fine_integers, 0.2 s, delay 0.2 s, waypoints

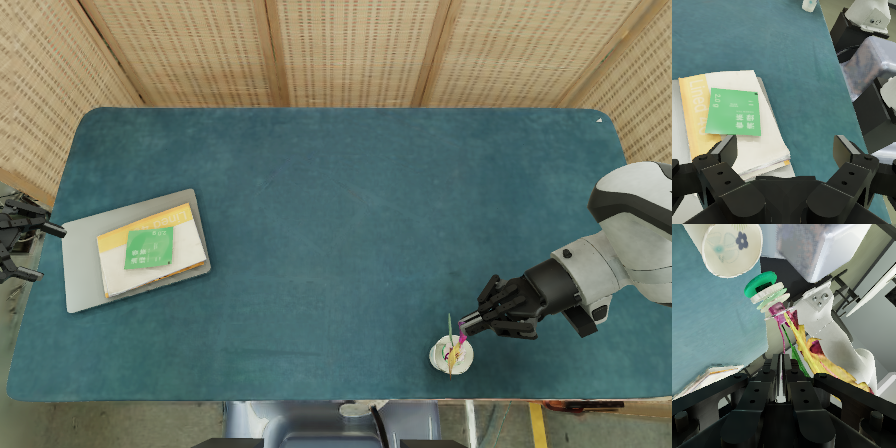R 298 -221 212, -38 83 -40, -79 -7 61, 3. L 420 511 167, -19 -75 -63, -96 1 27, 85. Camera 211 0 851, 37 0 -93, 1 -100 1
29810,-22145,21159,-14602,19686,15743,285,42020,51142,16742,17236,-15353,5062,8492

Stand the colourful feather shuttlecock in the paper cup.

30106,-24477,20756,-14024,17923,16274,33,42027,51141,16734,17226,-15414,5090,8496
